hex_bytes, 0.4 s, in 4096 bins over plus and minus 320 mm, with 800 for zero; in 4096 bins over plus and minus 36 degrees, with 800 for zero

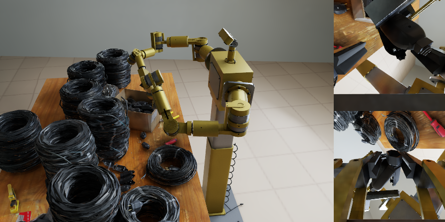R -87 990 1581, 32 49 -81, 47 67 58, 36. L -42 989 1583, 19 70 69, 21 -71 67, 88. Camera 1326, 0 56 83, 100 0 0

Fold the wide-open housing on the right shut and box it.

7EC8058097F47F97D4FE57FF7FD8057FD7FA7F3000
